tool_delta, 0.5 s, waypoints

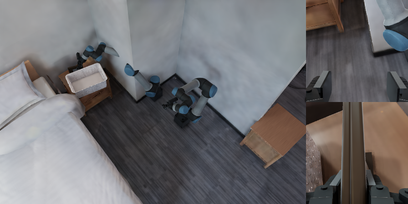R -833 2356 1783, -60 74 -30, -28 15 95, 17. L 129 2217 1239, -54 63 56, 81 19 55, 49. Camera 2947, 0 87 49, 100 0 0

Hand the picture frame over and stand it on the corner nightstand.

R525524304486503515483 L500500500500500500501
